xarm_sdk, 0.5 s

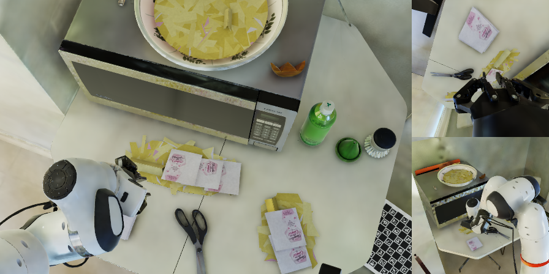R 553 46 122, 28 -18 -94, 78 62 11, 36. Camera 372 -212 1218, 31 14 -94, 38 -92 -2
arm.set_servo_cartesian([552.8, 46.2, 122.2, 173.2, 18.0, 126.6])
arm.set_gripper_position(349)

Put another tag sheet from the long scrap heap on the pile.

arm.set_servo_cartesian([563.3, 24.9, 119.5, 159.0, 10.7, 107.8])
arm.set_gripper_position(343)
